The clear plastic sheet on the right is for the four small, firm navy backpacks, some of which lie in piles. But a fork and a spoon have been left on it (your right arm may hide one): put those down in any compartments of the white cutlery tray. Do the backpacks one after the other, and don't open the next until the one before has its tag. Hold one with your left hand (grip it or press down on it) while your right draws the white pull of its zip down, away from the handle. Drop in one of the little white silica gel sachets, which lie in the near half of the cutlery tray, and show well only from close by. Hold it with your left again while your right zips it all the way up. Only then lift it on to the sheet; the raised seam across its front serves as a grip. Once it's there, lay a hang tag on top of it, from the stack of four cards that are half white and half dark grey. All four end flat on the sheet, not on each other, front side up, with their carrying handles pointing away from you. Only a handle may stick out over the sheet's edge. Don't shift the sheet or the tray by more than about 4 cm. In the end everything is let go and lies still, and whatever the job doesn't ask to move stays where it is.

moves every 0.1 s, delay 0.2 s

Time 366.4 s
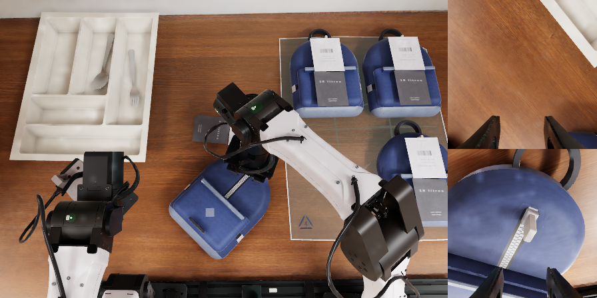C571 R510698302492598484594502467033 L437684286473591531567495574032

R491483496511471502505 L497500500500502502500
R491482496511470502500 L497500500
R490483496510470502500 L497500500
R490483496510470502500 L496500500
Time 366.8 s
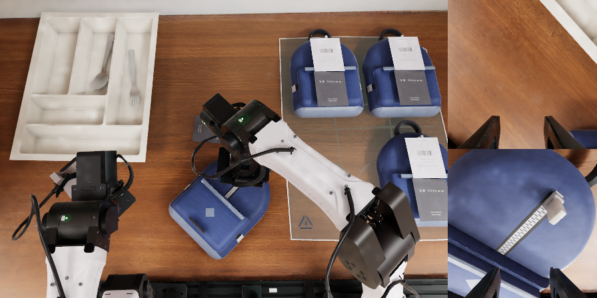C571 R507697299495599487600504494037 L436684286474592530571496571032

R490483496510470502500 L497501499
R490482496509470502500 L497501498
R490481496509470502500 L497502498
R490481497509470501500 L498501499
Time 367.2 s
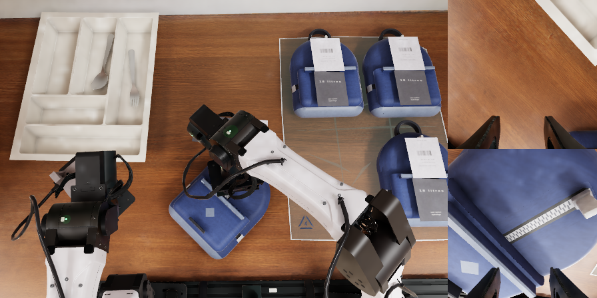C571 R503697295498599490597504522037 L436684286474591531571496571032

R489480498509472502500
R491479501509478502500
R491479503508481503500
R491479504508482503500
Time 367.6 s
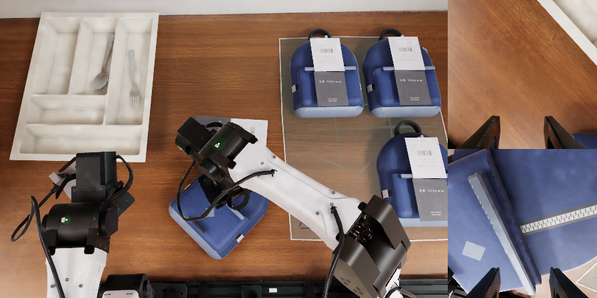C571 R500697292501600493588503548037 L436684286473591531571497571032

R490478503507482503500
R491479503507485503500
R491480504507486503500
R492481504506487503500
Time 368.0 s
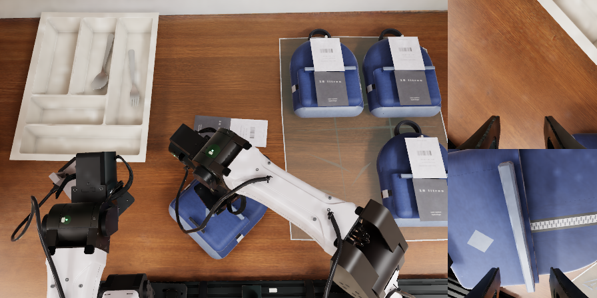C571 R498696290502600495579501561037 L435684286472591531570497571032

R493481505506490503500
R494482506506493503500
R495483507505495503500
R495483507505496503500
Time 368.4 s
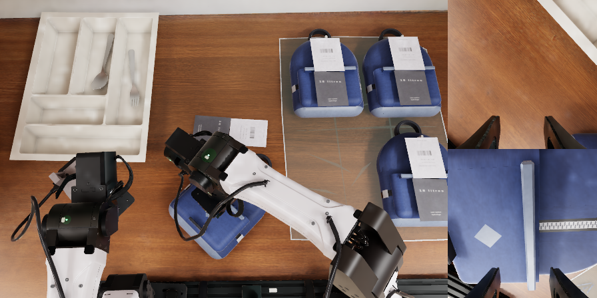C571 R497695289503600496573500569037 L435684286472591531570497571032

R495483507505497503500
R495483507505498503500
R496486505504498503500
R498490503503499502500
